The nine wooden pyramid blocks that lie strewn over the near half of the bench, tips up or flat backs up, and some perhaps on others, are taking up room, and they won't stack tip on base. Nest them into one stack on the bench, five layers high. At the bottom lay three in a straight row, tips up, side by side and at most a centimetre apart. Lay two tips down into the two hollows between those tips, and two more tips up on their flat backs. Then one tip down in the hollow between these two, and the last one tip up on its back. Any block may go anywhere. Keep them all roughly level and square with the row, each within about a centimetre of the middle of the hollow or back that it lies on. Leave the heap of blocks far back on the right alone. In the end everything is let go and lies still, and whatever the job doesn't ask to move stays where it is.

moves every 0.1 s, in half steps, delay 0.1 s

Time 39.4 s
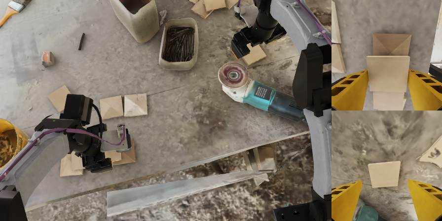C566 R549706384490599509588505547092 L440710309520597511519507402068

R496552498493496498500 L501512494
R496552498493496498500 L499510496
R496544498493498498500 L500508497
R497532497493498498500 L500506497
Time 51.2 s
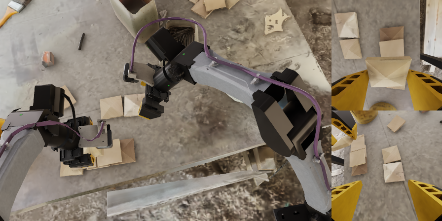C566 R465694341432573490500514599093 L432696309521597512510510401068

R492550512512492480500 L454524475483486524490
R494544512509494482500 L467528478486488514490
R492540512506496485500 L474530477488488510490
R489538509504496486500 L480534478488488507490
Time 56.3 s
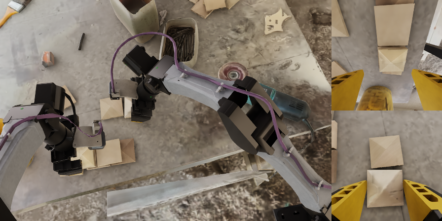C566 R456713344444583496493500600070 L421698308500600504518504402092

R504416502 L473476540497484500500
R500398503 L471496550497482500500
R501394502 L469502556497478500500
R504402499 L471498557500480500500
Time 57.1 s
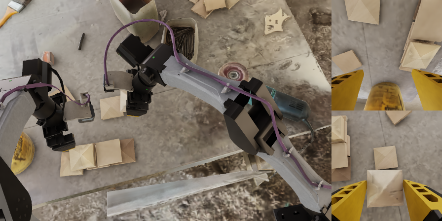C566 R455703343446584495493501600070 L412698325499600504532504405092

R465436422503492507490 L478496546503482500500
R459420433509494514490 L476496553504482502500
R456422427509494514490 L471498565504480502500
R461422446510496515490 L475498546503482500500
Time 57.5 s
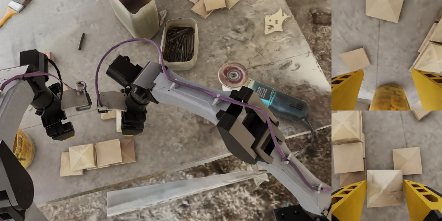C566 R452706330451586490489505599070 L409700333499600506538506408092

R455424438510496515490 L476500543501482502500
R455426436510496515490 L474498544501480502500
R456426433510496515490 L473498555501480502500
R458424442508496516490 L476500543500482500500
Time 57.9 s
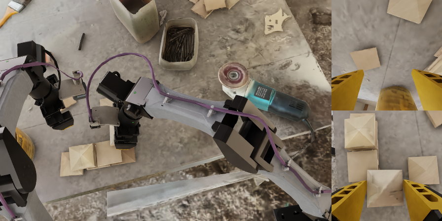C566 R447707318451587489486504599070 L405701343498600509546509411092

R463432455508496516490 L477500532497484500500
R470438470508498516490 L481498524497484500500
R477446478507500515490 L482496525498486501500
R478450476507500512490 L485496520497486500500
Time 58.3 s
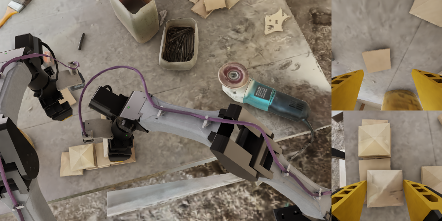C566 R443707313449586489484503599070 L402703349498599510551510414092

R479454474507498512490 L487496516496488501500
R482458471506496511490 L487496513496490501500
R483462470505496509490 L489496509496490501500
R486466470503496507490 L488496507496490501500
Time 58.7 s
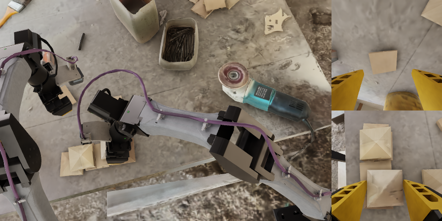C566 R441707311447584490484501599070 L401703352498599510553510416092

R488470469504496505490 L488496507497490503500
R489472470504496505490 L488496507498492501500
R493472472 L490496503497492503500
R495472475 L492496499497494503500
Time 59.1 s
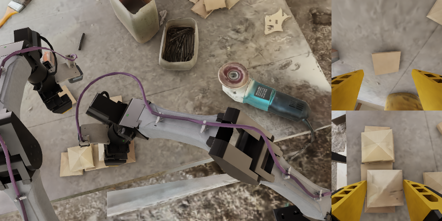C566 R440707310446583491484500599070 L400704353498599510555510417092

R497472477 L493494498497494503500
R498472476 L493494498497494503500
R498472476 L492494496497494503500
R498472478 L493494498
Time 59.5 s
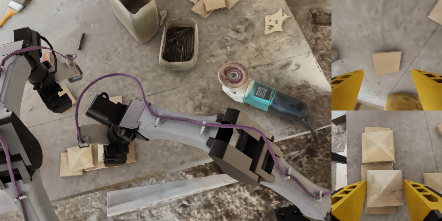C566 R440707310446583492484500599070 L400704354498599510555509417092

R499472486 L493498498
R502472499 L495500497
R502474509 L496502498
R500476513
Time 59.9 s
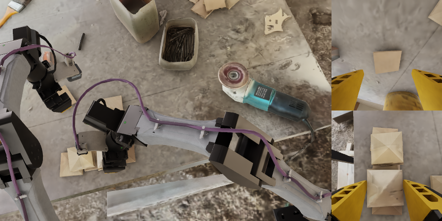C566 R440707306447584490482500598070 L400703354497600509557509418092

R499482511
R496490508
R498496507
R498498507
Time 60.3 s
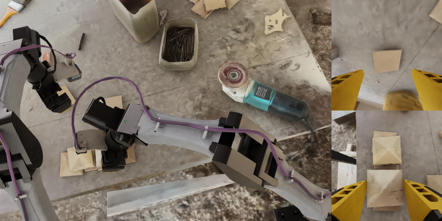C566 R439704306446583490482499598070 L399703353497600508557509418092

R498498507
R498498504
R497498503
R496498501
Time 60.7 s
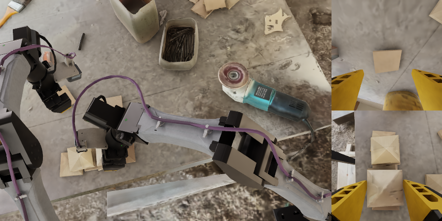C566 R440704307446583491482499598070 L399703353497600508557509418092

R496498501
R497498500
R497498500
R497498500
R497498500
R497498500
R497498500
R488496494500500500490 L500518503
R478492489502502499490 L498536504
R481498490 L497550505
R492522491499502493490 L497562505
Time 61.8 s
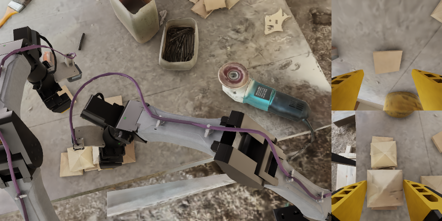C566 R436698308441581493483497599070 L399705354497600508557509418092

R506554488497500487490 L498556504
R508566488499500486490 L497544505503500503500
R507566489499500486490 L499528506
R507570489499500486490 L499516506
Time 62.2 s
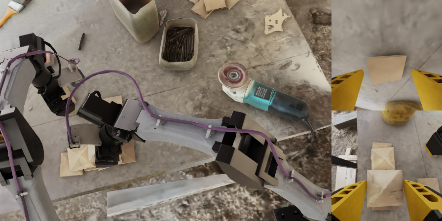C566 R436698307441581492483497599070 L399711354497600507557508418092

R507570489499500486490 L501512504
R507570489499500486490 L501512502
R507570489499500486490 L503512500
R507570489499500486490 L503512497
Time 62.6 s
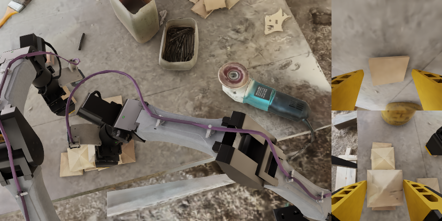C566 R436699307442581492483497599070 L398712354496600509557510419092

R507564489498500488490 L503510497
R506546492498500491490 L503506500
R506522498 L503504497
L503504497
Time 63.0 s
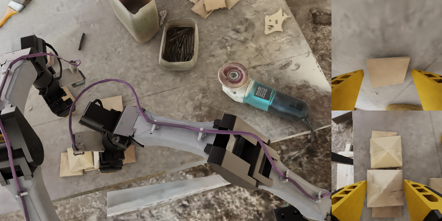C566 R437707305447584491483499598070 L398713354496600508557509419092

R498496504 L503506497500500500460
R500496503 L503506497499500498460
R501496502 L503504500500500500460
L503504500500502500460
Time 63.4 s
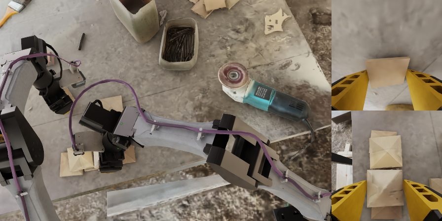C566 R437707306446584492483499598070 L399713354496600508557509419067

R501496502500500500524 L503486500500500500460
R501494502500500500524 L503470497500500500460
R501480502500500500521 L503442497
R501464502 L503416497
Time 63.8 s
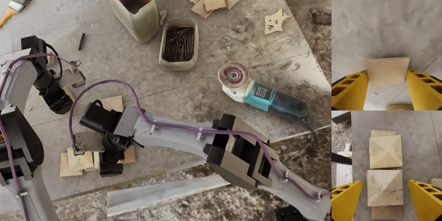C566 R437707306446584492483499598093 L399713354496600508557509419067

R501436502 L505384496
R500408503 L508366491
R498398501 L526390459497508500490
R504408499 L542420428493514498490
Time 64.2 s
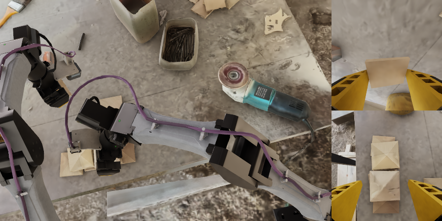C566 R435698306445583492483498598093 L398701356495599511557511419067

R515432496 L549446411489518496490
R544448485498500494500 L556452413492522496490
R569458474498500494500 L558454422497526497490
R583458469 L556460429500526497490
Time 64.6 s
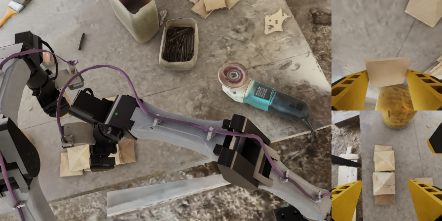C566 R440695304449586491483501599093 L405700341497600500552502415067

R575426472502500506500 L556460439503528497490
R564408477505500516500 L555462445507528497490
R561416476507500518500 L554466446507526497490
R564426477507500515500 L556466442506526495490
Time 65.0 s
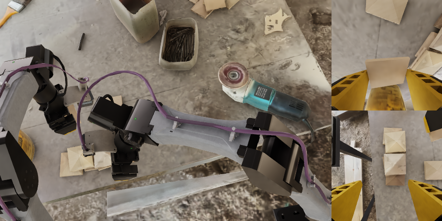C566 R452691300452587490483502598093 L411700330498600497544498410067

R565436475506500513500 L556466442506528495490
R565442475504500512500 L556468442505526493490
R568442476503500510500 L559472439502526493490
R565440475504500512500 L556474442504526492490
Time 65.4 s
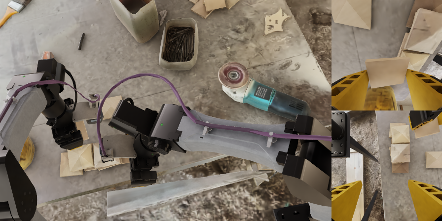C566 R464687295450586490483501598093 L418700319498600495534496406067

R561444476503500510500 L553476444504524492490
R546452483503500510500 L543474458504520492490
R524460491503500507500 L536482471505516491490
R510472497502500506500 L532490479505514491490
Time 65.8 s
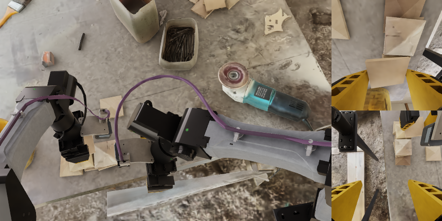C566 R473682291448585491483500599093 L425700311498600493525494403067

R506476501 L529496479504512492490
R506478501 L529494484504512492490
R504478499 L525488490506510492490
R506478501 L524486491508510491490
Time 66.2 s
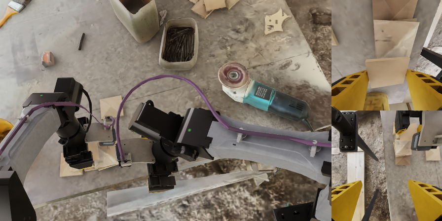C566 R473682291448585491483500599093 L427704307498600491522491403067

R504478499 L522486490506510492490
R504482499 L524486491506510492490
R504490499 L524486491506510492490
L521482494506508492490
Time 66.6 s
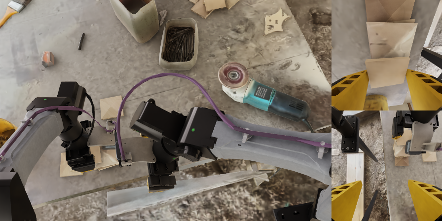C566 R474679291446584492483498598093 L427706306498600491521491403067

R503504500 L517478496506508492490
R503504500 L517476496506506492490
R503504500 L517476496504506492490
R503504500 L517476496504506492490
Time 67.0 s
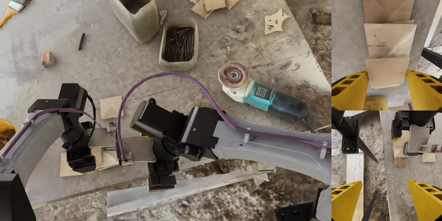C566 R474678291445583492483498599093 L428706306498600492520492402067

R502504499 L516476497504506492490
R502504499 L513478497505506493490
R502504499 L509482495502504496490
L505490493
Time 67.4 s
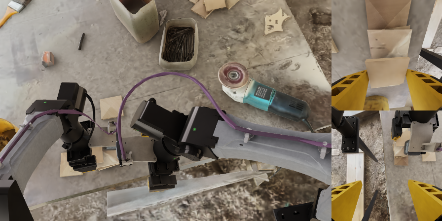C566 R474679291446584492483499599093 L430703307501600496518496402067

L502498493
L499500493
hold
hold
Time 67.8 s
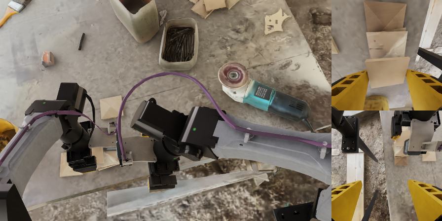C566 R474679291446584492483499599093 L430703305502600494517494402067

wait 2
L498500504
L498500504
L500500503
L498500504
L498500504
hold
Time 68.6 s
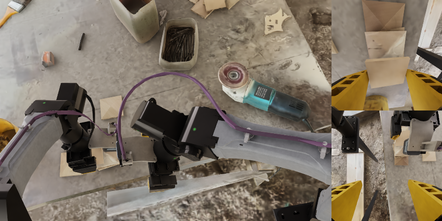C566 R474679291446584492483499599093 L430703305502600494517494402067

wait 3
L494512499
L490522500500502500490
L492524499
L494526499
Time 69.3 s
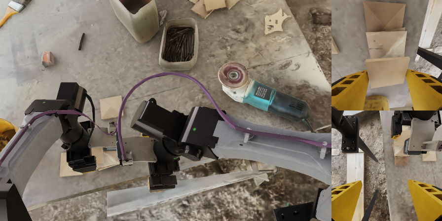C566 R474679291446584492483499599093 L430703306502600494517494402067

L494524499
L493524498
L493522498
L493522498
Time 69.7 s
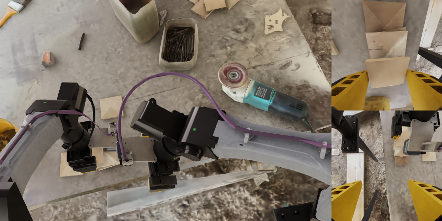C566 R474679291446584492483499599093 L430704306502600494515494401067

L493522498
L493522498
L493516498
L496508501
